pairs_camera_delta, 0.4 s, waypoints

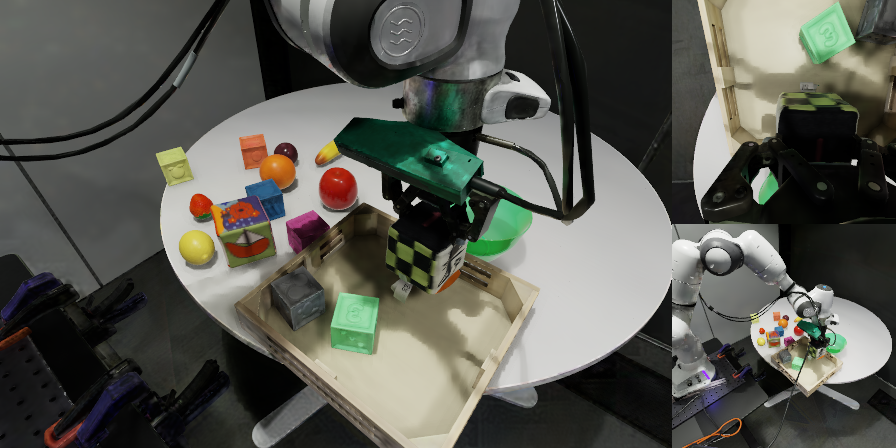R 118 18 488, 5 76 65, -71 -43 56, 68. Camera 461, -2 -75 -66

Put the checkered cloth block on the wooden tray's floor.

position x=+6 y=+8 z=+11 rotation rx=+1.1 ry=-2.0 rz=+0.4 grip=-40
